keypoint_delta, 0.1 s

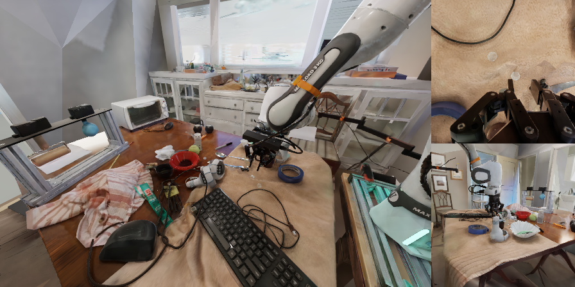R 171 427 516, -16 98 -9, -82 -8 57, 32. Camera 498, -1 51 86, 100 2 0

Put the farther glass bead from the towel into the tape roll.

R494507500492499503501499500
